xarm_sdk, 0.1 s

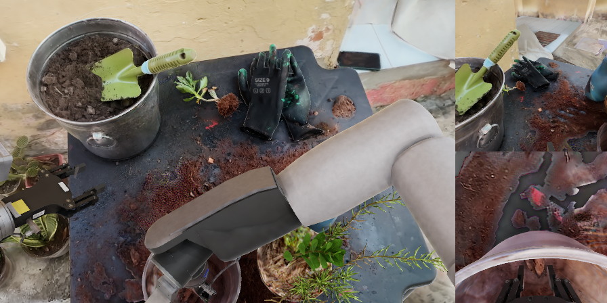R 261 77 32, 0 -1 -100, 87 50 -1, 32. L 454 206 204, 41 -78 -48, -89 -46 0, 48. Camera 123 54 860, 43 -13 -89, -28 -96 0
right.set_servo_cartesian([260.8, 76.7, 31.6, -179.6, 0.6, 120.0])
right.set_gripper_position(381)
left.set_servo_cartesian([454.2, 206.0, 204.3, -179.9, -61.5, -62.6])
left.set_gripper_position(580)

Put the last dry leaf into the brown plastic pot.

right.set_servo_cartesian([262.8, 76.1, 61.1, -179.0, -0.3, 121.0])
right.set_gripper_position(382)
left.set_servo_cartesian([454.2, 206.0, 204.3, -180.0, -61.4, -62.5])
left.set_gripper_position(582)
